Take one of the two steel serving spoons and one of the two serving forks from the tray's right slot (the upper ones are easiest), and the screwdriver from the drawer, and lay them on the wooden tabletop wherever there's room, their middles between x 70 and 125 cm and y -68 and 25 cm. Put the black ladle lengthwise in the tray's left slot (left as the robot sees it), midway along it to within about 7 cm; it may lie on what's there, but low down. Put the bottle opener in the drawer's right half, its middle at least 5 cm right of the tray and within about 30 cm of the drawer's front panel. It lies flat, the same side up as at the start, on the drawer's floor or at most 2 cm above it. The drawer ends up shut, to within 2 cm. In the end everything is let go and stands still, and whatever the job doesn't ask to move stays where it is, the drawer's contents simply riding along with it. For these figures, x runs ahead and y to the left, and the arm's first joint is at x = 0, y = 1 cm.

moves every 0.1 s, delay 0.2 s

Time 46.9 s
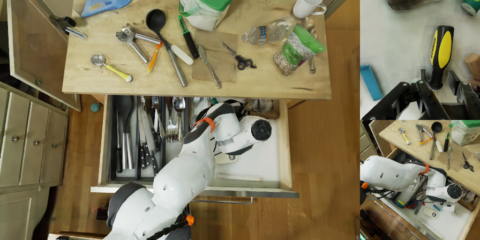C578 R564771299499598522541480589040e483651219

R501511500
R501514500
R500517499
R500518499
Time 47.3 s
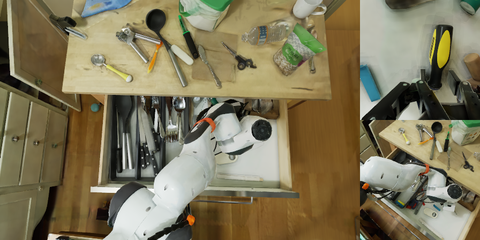C578 R564771299500597523541479589040e483652219

R500500500
R500500500500500500500
hold
hold
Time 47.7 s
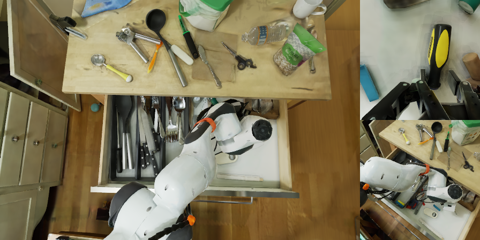C578 R565771300500597523541479589040e483652219

R500500500500500500460
R500500500500500500460
R500500500500500500462
R500500500500500500472
R499500500500500500479
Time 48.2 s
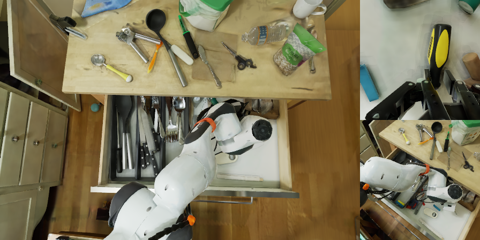C578 R565771300500597523541479589021e483652219

R500500500500500500479
R500500500500500500479
R500500500
hold
hold
R500500500
R500500500
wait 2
R500500500
R500494497
R500487495
R500481493
R499475491
R498470489
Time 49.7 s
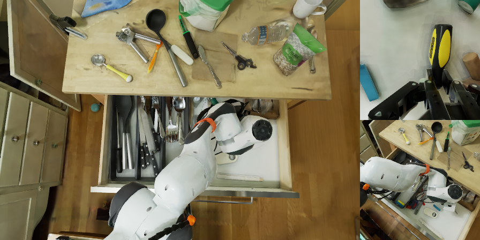C578 R565770300500597524541478589021e483651219

R495469485
R493475485
R492482485
R492488485497500501490
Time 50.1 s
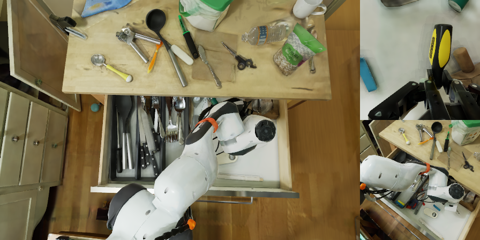C578 R567764300501597525541477588021e483649218

R492492486497500501490
R492493487497500501490
R492493488497499501490
R493495491
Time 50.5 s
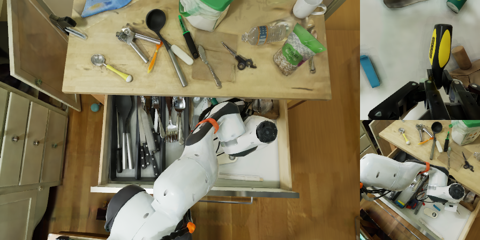C578 R566762298501597525541477588021e482645218

R494498493
R497500496
R499502498
R501502499
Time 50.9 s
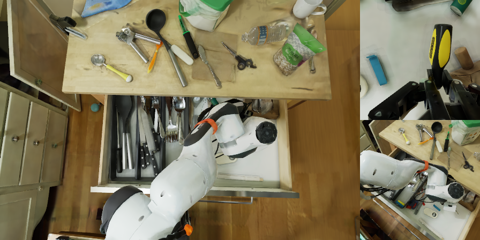C578 R564761297500597523541479589021e481643217

R502502501
R502501502
R502501502
R502501502
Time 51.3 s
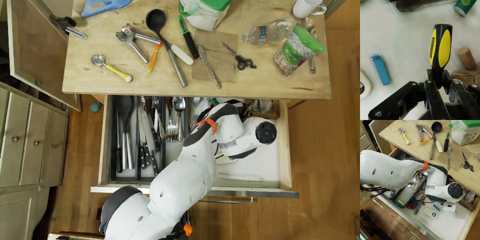C578 R564761296500597523540479589021e481643217

R502501502
R502501502
R502501502
R502501502
R502501502
R502501502
R502501502
R502501502
R502502502
R502502501
R501502501
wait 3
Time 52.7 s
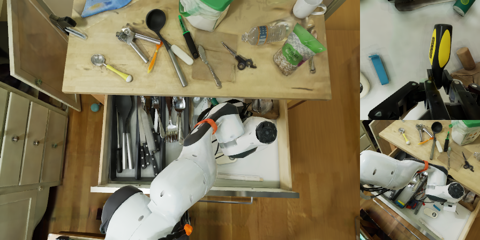C578 R565761296500597523540479589021e481643217

hold
hold
R500478500502498500490
R500456501504494499490
R499435501505491498490
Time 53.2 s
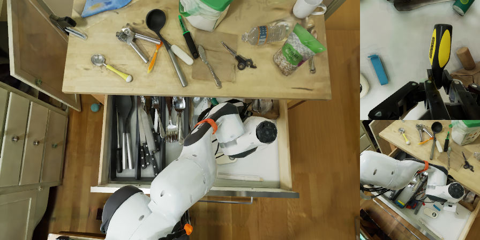C578 R565760297500597523540479589021e481642217

R496421499506489498490
R493416496507488499490
R489418492507487499490
R488424497507486499490
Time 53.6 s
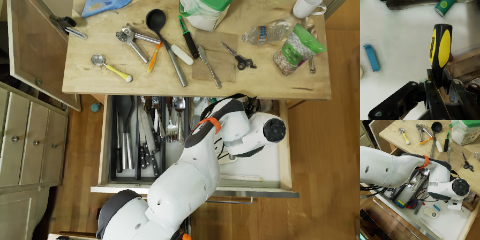C578 R568742300501596529533473590021e480635214

R487429504507485498490
R487446517506486498490
R489462528506487498490
R492474536506488499490
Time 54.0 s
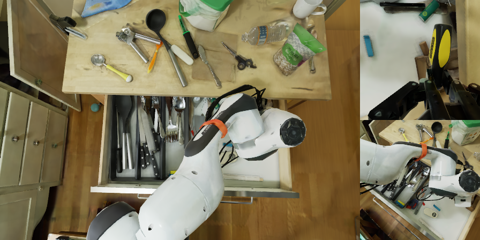C578 R568720303499594535522466591021e479627209

R497486543505488498490
R503494547505489498490
R506500549505490498490
R507504538504492498490
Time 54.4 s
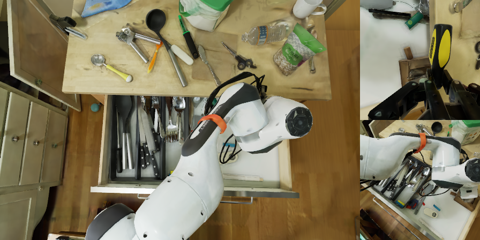C578 R565712315496592540512461591021e480630210

R507509534504493498490
R506511530504494498490
R505511528504494498490
R504509524503494498490
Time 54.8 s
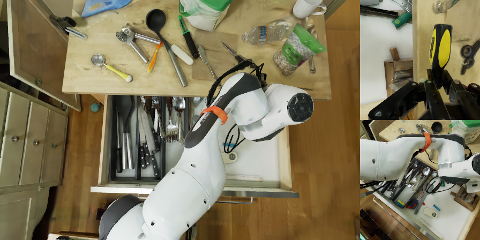C578 R566714322495591541508459591021e483638213

R503509519503495499490
R502509514502496499490
R502509511502497499490
R501509509502498499490
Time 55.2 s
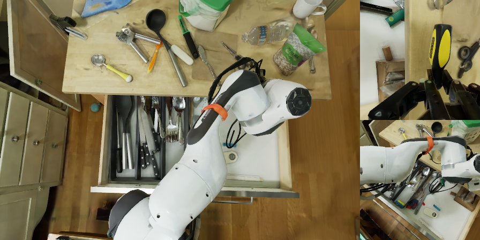C578 R567717327495590542505458591021e486645215

R499508508502498499490
R499508508502498499490
R499506509503498499490
R500504508503498499490
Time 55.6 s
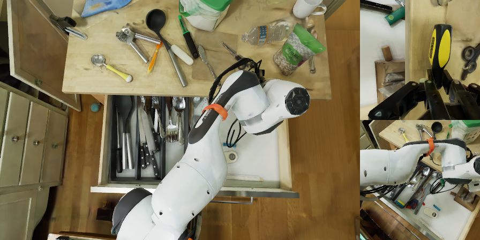C578 R568720327495591542505458591021e486648215

R500501508503498499490
R501500508503498499490
R501499508503498499490
R500499508503498499490
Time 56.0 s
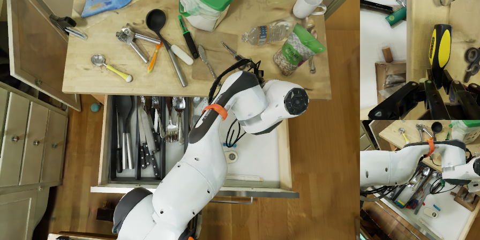C578 R568722327494591542505459591021e487649216

R500499506502498499490
R500500505
R501500503
R501500502
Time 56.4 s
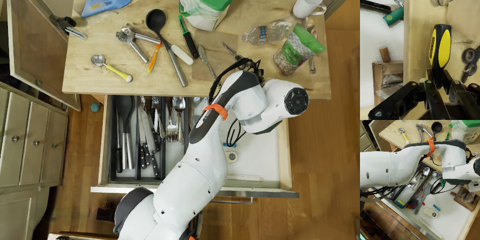C578 R567721329494590543503457590021e487650216

hold
hold
hold
hold
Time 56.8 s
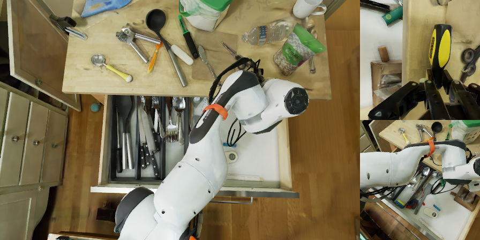C578 R568721329494590543502457590021e487650216

R500500500501501500523
R499500500501501500523
R499501500500500500523
R498501499500500500515
R498502498500500501507
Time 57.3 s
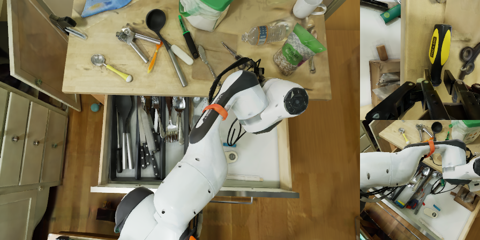C578 R568721330495590544502456590037e487650216

R498502498
R498501498
R498501498
R499500499
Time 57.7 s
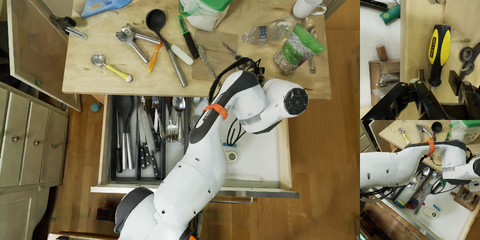C578 R568721330495590544503456590044e487650216

R499500498
R499500498
R499500498
R494485499499496499500
R489471500498493498500
R479468503498486496500
R470470503496480495500
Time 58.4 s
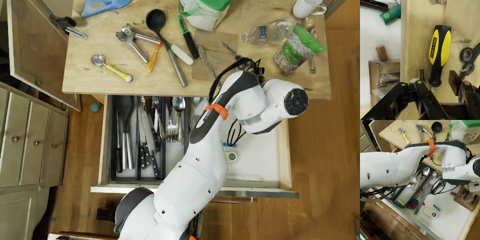C578 R567718330494589545499455589044e487649216

R464478502495476494500
R461484501494475493500
R462490500494474493500
R463493499493474493500
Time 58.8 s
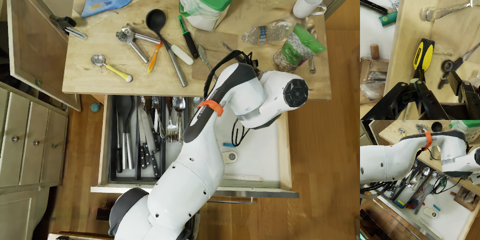C578 R559712333491590543479456587044e484646216

R467494498494474493500
R470495498494475492500
R471496498494475492500
R471497498494474492500
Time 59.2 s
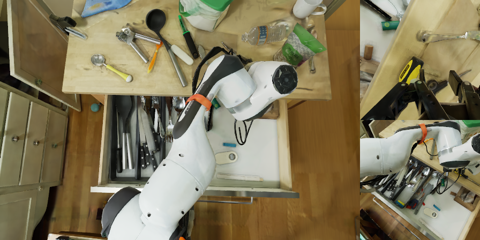C578 R548710336487592538454460579044e481643217

R470497499494474492500
R470497499494474492500
R471497500494475491500
R471496501494475491500
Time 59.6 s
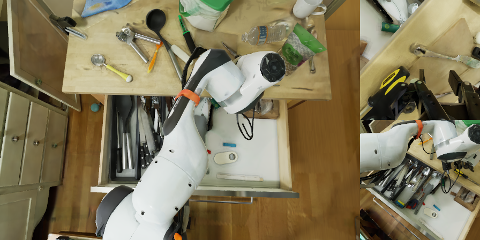C578 R537711337484594531429467563044e478643219

R472496501494475491500
R472496501495474491500
R474495501495475491500
R475495501495475491500
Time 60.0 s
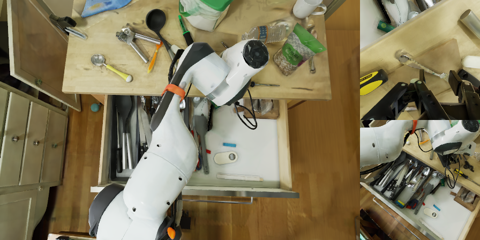C578 R528712339484595525415474546044e475642221

R475495501495475491500
R475495502495475491500
R475495502495475490500
R475494502495475490500
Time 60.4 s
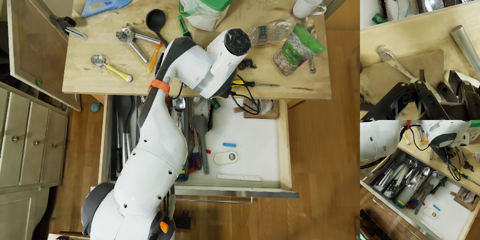C578 R517712341485597519404482519044e471642223

R476494503495475490500
R476494503495475490500
R487494501496483492500
R489495501496484493500
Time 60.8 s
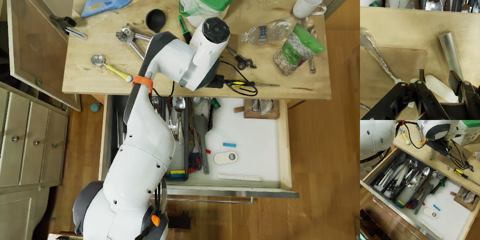C578 R508712343489598513401489494044e467642224

R491495500496485493500
R492495500496485493500
R496495501497490494500
R497495501497492494500
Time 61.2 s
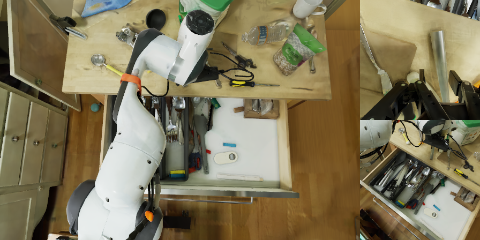C578 R502712344491599510403493478044e464642225

R498496501497492495500
R498496500497492495500
R498496501497493494500
R498496502497493494500
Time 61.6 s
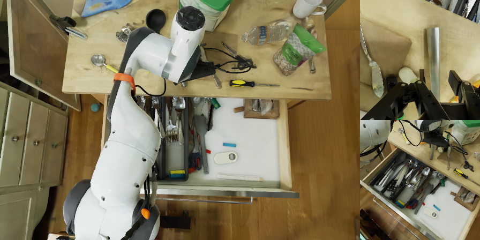C578 R499712344492599509405495470044e462642226

R498496502497493494500
R500496501498495495500
R504496501498497496500
R506496500498499496500
